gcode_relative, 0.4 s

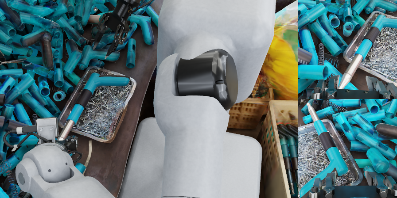R 320 -150 118, 37 59 -71, 87 -50 4, 52. L 330 174 119, 27 -60 -75, -93 -36 -5, 48. Camera -6 581 992, 13 -55 -82, -97 -23 0

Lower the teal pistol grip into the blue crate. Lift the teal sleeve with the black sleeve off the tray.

T1 G91 G1 X5.5 Y47.2 Z-11.7 A-2.7 B2.4 C12.0 S51.9
T2 G91 G1 X10.1 Y-35.8 Z-11.0 A3.1 B2.1 C-13.8 S47.9
